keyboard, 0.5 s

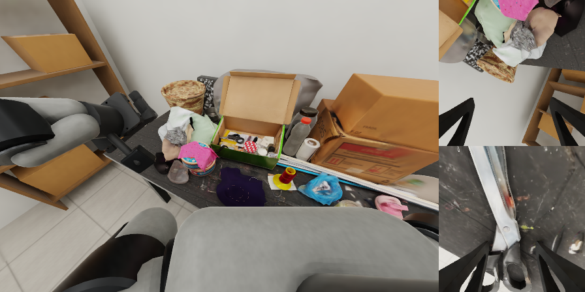R 345 492 28, 0 100 -1, 95 0 31, 57. L -206 184 262, 0 61 79, -82 46 -35, 89. Base. Camera 509, -1 71 70, 100 1 0

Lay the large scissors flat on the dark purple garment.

R> a2 r1 w1 L> x1
